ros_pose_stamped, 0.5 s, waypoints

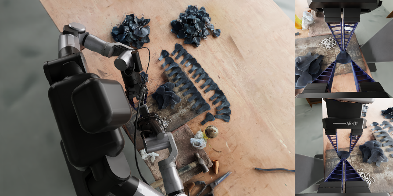R 214 26 110, -2 72 -69, 100 0 -2, 6. L 213 66 87, -6 -71 -70, -100 3 6, 50. Camera 123 -257 1444, 10 25 -96, 92 -38 0
right_pose: {position: {x: 0.2140, y: 0.0264, z: 0.1097}, orientation: {x: -0.653, y: -0.647, z: -0.269, w: 0.285}}
right_gripper: {position: 0.0060}
left_pose: {position: {x: 0.2129, y: 0.0663, z: 0.0874}, orientation: {x: 0.651, y: -0.652, z: 0.249, w: 0.297}}
left_gripper: {position: 0.0496}

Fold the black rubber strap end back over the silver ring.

right_pose: {position: {x: 0.2235, y: -0.0679, z: 0.1415}, orientation: {x: -0.686, y: -0.632, z: -0.266, w: 0.242}}
right_gripper: {position: 0.0046}
left_pose: {position: {x: 0.2175, y: 0.1650, z: 0.0798}, orientation: {x: 0.730, y: -0.595, z: 0.242, w: 0.233}}
left_gripper: {position: 0.0362}
